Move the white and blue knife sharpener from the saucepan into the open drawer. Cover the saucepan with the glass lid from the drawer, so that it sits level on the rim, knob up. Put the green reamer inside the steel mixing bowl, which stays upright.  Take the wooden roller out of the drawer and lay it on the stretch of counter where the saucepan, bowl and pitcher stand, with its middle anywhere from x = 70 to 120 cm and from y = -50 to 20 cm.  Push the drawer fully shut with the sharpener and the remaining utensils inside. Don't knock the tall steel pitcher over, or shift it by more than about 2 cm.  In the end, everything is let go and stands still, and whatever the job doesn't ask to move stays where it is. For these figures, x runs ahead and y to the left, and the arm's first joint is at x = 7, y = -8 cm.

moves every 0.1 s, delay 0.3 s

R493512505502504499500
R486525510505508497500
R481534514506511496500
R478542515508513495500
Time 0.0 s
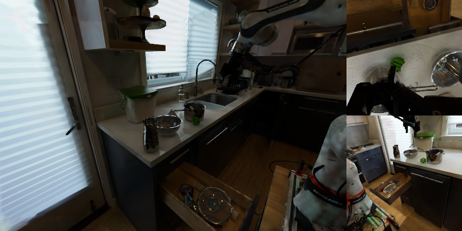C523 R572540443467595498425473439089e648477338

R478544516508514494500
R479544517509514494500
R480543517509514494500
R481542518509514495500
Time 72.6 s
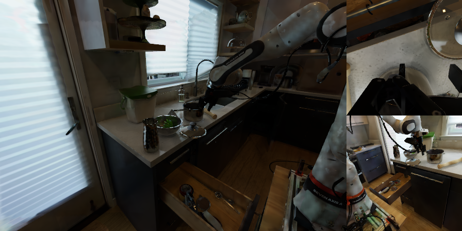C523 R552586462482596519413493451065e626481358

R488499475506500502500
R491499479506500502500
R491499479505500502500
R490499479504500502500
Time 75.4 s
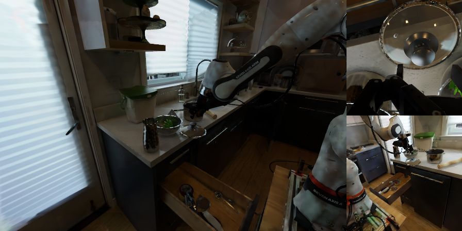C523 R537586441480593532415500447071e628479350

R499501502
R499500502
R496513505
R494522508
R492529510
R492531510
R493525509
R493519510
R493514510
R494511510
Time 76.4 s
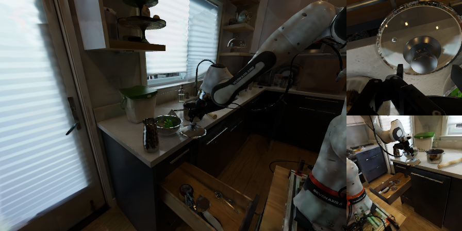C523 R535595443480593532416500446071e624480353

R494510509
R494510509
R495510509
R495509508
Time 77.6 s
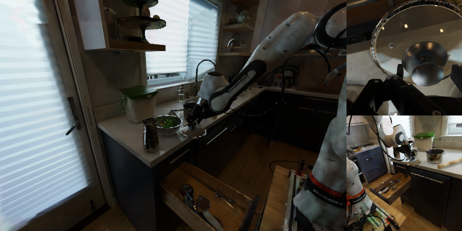C523 R534601445480593531416500446071e619482358

R499501504500500500460
R499501502500500500460
R500501500500500500460
R500501500500500500460
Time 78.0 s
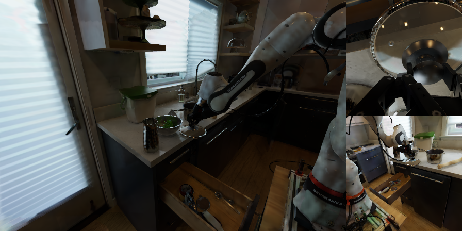C523 R533601446480593532415500447046e619482359

hold
hold
hold
hold
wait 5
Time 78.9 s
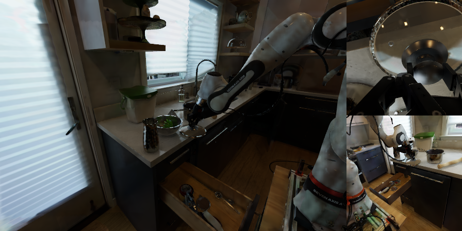C523 R533601447480593532415500447046e620482358

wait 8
R508492499
R516483499
R527469499
R537455499
R535433500
R528415500
R518427497
R510426502
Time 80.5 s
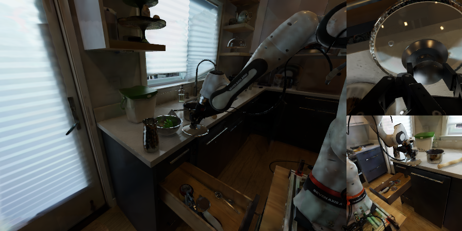C523 R540595449482593533415501448046e624480355

R504427509
R501437524
R499446536
R498457543498499502490
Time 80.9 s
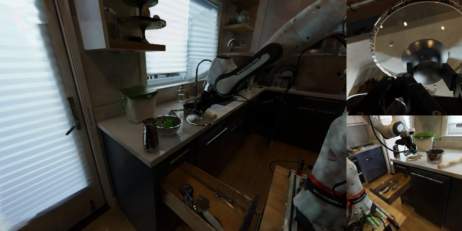C523 R544579449482593533415502448046e630478349

R496471548
R492481552
R490487554498498501490
R489489555498498501490
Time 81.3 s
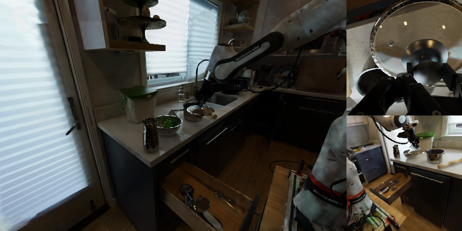C523 R545568461482592534414502449046e630479351

R489489555498498501490
R488487554498497501490
R488486554499497502490
R488485551499497502490
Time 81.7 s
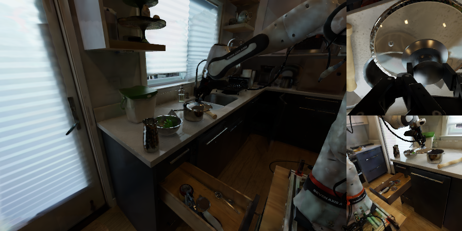C523 R545569474483593533413502450046e624481359

R489485546499497502490
R489484539499497502490
R489483527499497502490
R489482522499497502490
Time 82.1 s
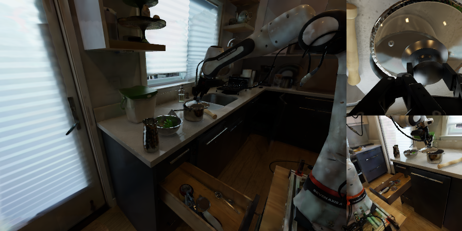C523 R544570490483593533413502450046e618486369

R490482518499497502490
R490482516499497502490
R492482515499497502490
R492482513499497502490
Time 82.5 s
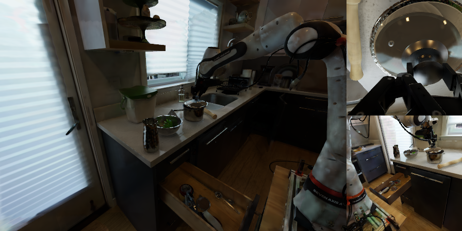C523 R544570496483593533413502451046e616490374

R492482512499496502490
R492482511499496502490
R492483511499496502490
R492483508499497503490
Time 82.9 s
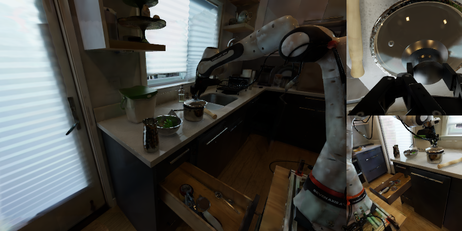C523 R543570500484593533413502451046e614492377

R492483505499497503490
R492482503499496502490
R492481501499496502490
R493481500499496502490
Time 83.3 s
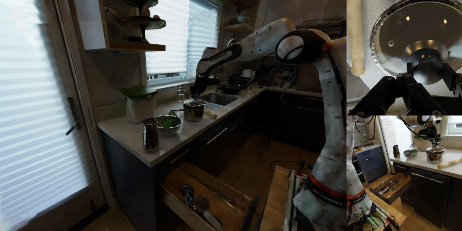C523 R543570502484593533413502451046e613493378

R494483500500497502490
R496489499
R498495498
R499500497
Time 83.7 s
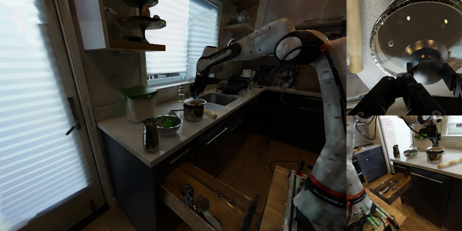C523 R542566503481593532414500449046e613494379

R500502497
R501502498
R502502499
R502502499
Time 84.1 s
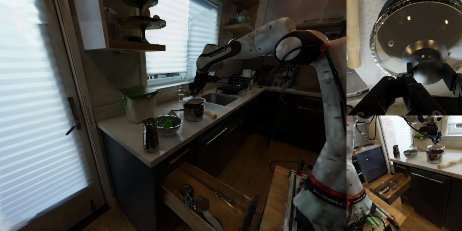C523 R541565503481593532415500448046e613494379

R502502499
R501502499
R501501499
hold
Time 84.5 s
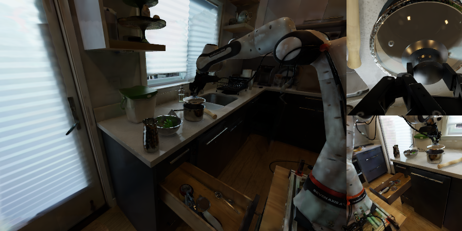C523 R541566503481593532415500448046e613494379

hold
hold
hold
R500506498
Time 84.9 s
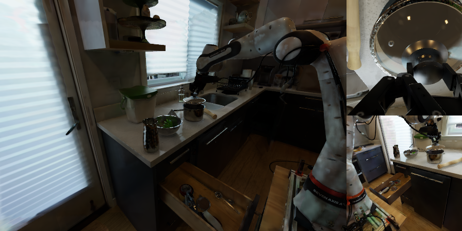C523 R541566503481593532415500448046e613494379

R501513497
R500515497
R500516497
R499513498
R498511498
R497510499
R497509500
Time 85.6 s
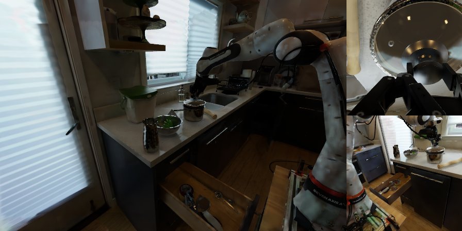C523 R542571502481593531415500448046e613494379

R497509501
R497508501
R496506502
R496504502
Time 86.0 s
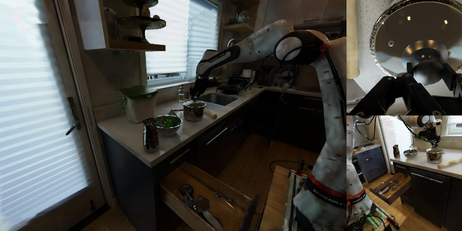C523 R542574501481593531415500448046e613494379

R496503502
R496503502
R496503502
R496503502
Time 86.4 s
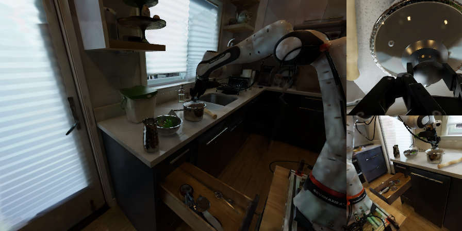C523 R542575501481593532414500448046e613494379

R496503502
R497502502500500500520
R498502501500500500520
R498502501500500500520
R499502501500500500513
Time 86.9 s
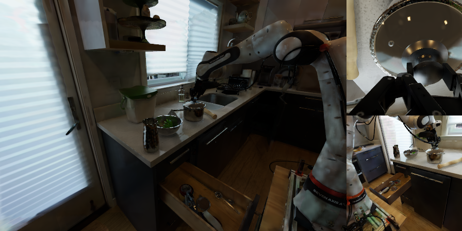C523 R542575501481593532415500448046e612494379

R499502500
R500502500
hold
hold
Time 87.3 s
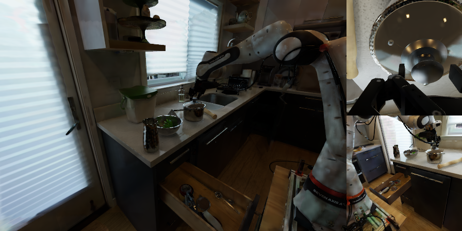C523 R541575501481593532415500448066e612494379

hold
hold
hold
hold
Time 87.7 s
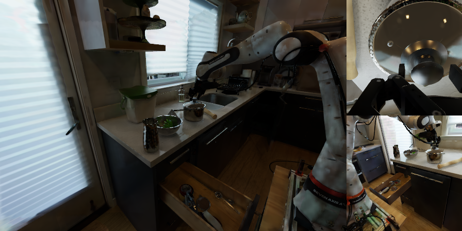C523 R541575501481593532415500448066e613494378

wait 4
R503487494
R507475488499500499500
R512473473496499498492
R518475459493499495492
R521481449491498494494
R523492443490497492493
R525501439489497491493
R527506438489497490493
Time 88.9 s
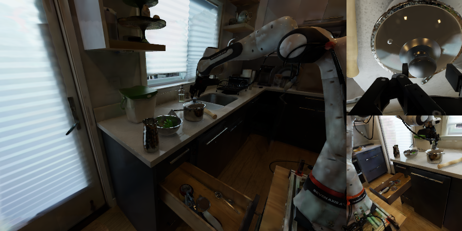C523 R543568495482594527415499447058e615490374

R528508439489497489492
R529508439490497489492
R528507440490497489494
R528507440491497490493
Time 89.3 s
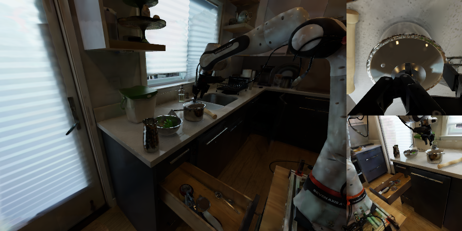C523 R547569482486598517417498445049e618487370

R528507440491497490493
R528507441491497490493
R527509441492498490493
R526510442492498491494
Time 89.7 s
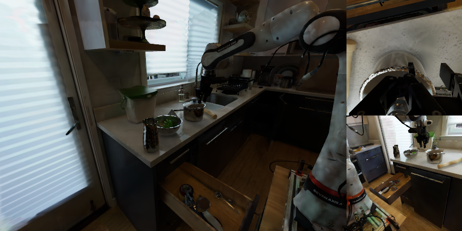C523 R551572466494600505419498441035e621484364

R525511442493498491494
R523513443494498492495
R522514443495498492494
R521514444495498492500
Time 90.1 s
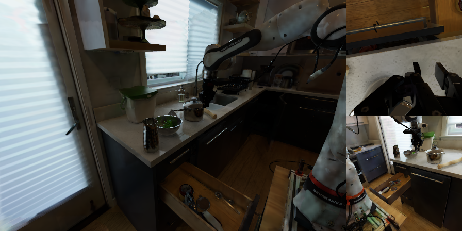C523 R555576451500600496421498439029e624481359

R520516444496499492500
R519517445496499493500
R518517447497499493500
R517518448498499494492
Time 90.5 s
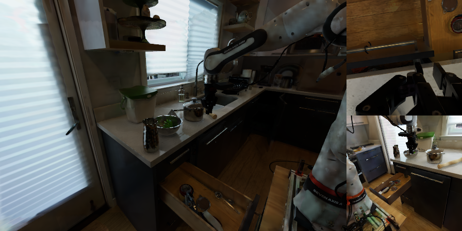C523 R556581439505599490422498437023e625480356

R515519449499499495492
R514520450499499496494
R511522451500499497500
R509523452500499498500
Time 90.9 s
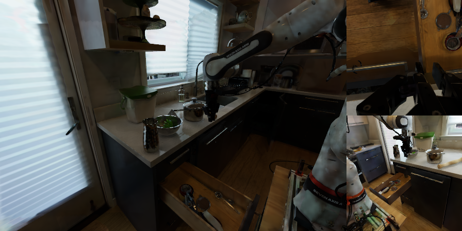C523 R558587425510598485424498436015e627479352

R507523453
R505524453501500499494
R504524453501500499494
R503524453
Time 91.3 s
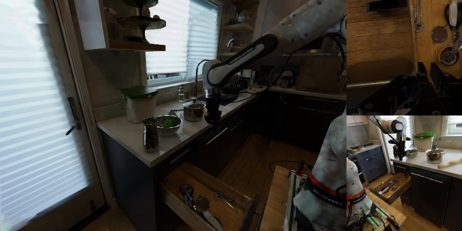C523 R558595412513598484425499433015e628478349

R502525454501500500500
R502525454
R502525455
R503525455501501501500
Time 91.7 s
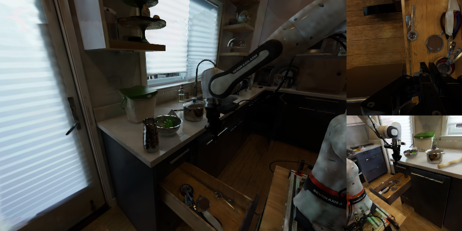C523 R557603400515598484427500432009e628478347

R503525456501500501500
R503525456
R504526456501500501495
R505526456500501501495
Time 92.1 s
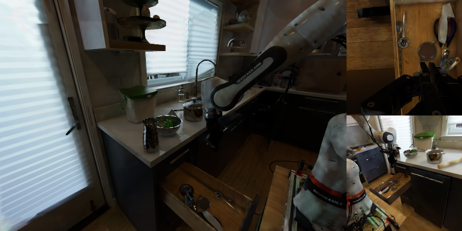C523 R555613386515598485428500431009e627478345

R505527456500501500500
R506528457
R506528457501500500500
R506528457
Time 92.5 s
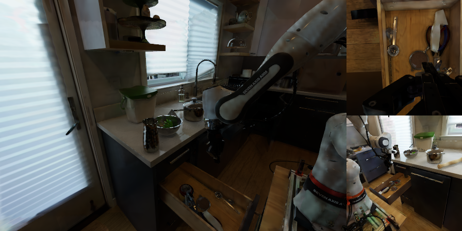C523 R555620375514598485429499430004e626478344

R508528456500500500490
R509527456
R510527456
R512526457501501499500
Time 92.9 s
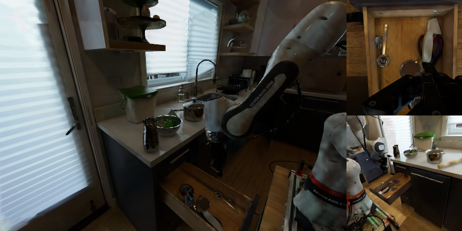C523 R555628363515598485430500429003e623479343

R513526457
R514525457501500500500
R515525457
R517524457
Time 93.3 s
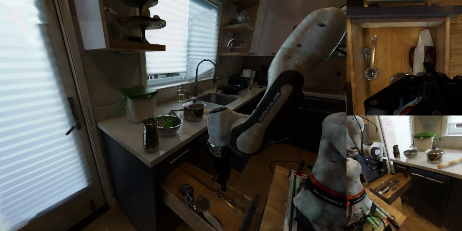C523 R557636349515598485431500428000e618480343

R518524457
R520523457500500499500
R520522459
R519520464
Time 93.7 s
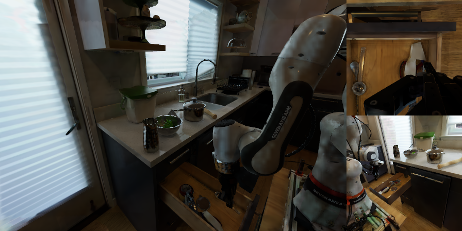C523 R560643336514598485432499427000e612482342

R516516471
R515513477
R514511481
R513509484
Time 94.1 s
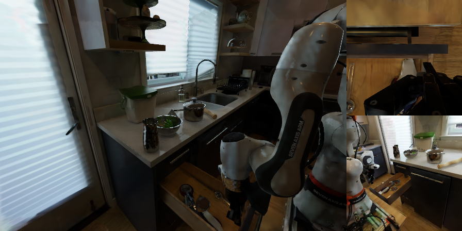C523 R564648326515598485433499426000e608484341

R512507486
R511506489
R510505490
R510504491
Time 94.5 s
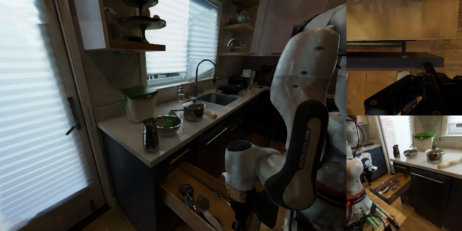C523 R566652320515598485432499426000e604486341

R511504491
R511504492502500500500
R510503495
R509502497
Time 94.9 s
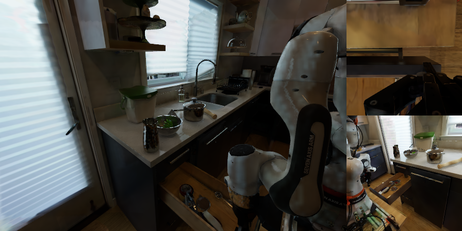C523 R567653318515598485432499426000e602486340

R507501500
R507500503
R506500503
R507500503
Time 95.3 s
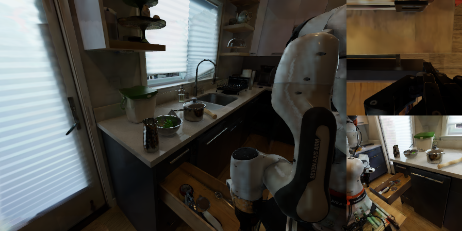C523 R567654315515598485433499426000e601487339

R506500503
R504499503
R502499503
R500498502
R499498502
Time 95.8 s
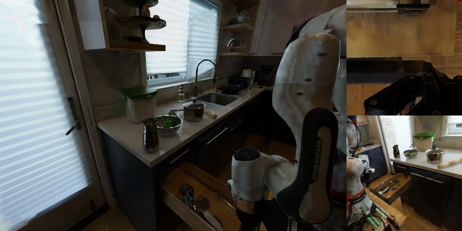C523 R569654316515598486432500426000e601487339

R499498501
R499498501
R500498501
hold
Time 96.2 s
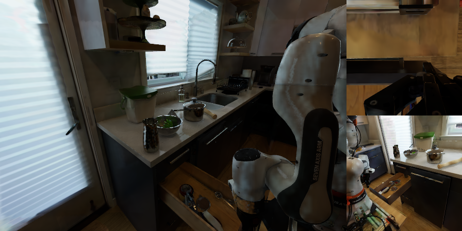C523 R569654316515598486432500427000e601487339

hold
hold
hold
hold
hold
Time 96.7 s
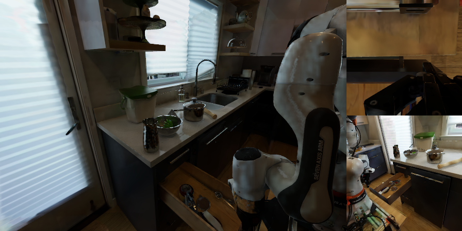C523 R569654316515598486432500426000e602487339

R500510499
R500519499
R501527498
R501534496
R499535496
R496535497
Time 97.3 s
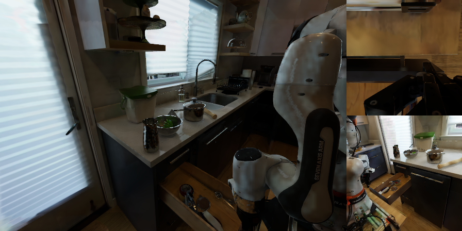C523 R569655317514598487433500426000e600488339

R488529502499501500500
R483524507500501501500
R473519516503501504500
R466515524505500507500
